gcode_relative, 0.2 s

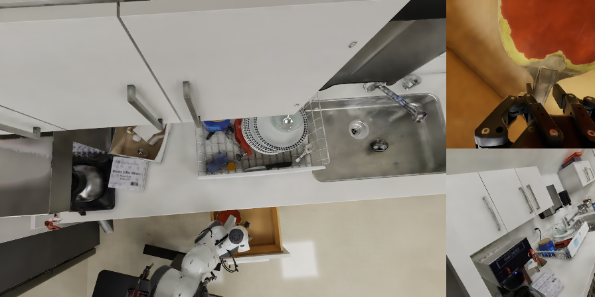R 439 -361 -331, -8 -20 -98, 94 -35 0, 39. Camera 670 -182 1167, 16 3 -99, 19 -98 1

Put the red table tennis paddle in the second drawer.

G91 G1 X1.4 Y0.8 Z-7.5 A0.0 B0.0 C0.0 S0.0
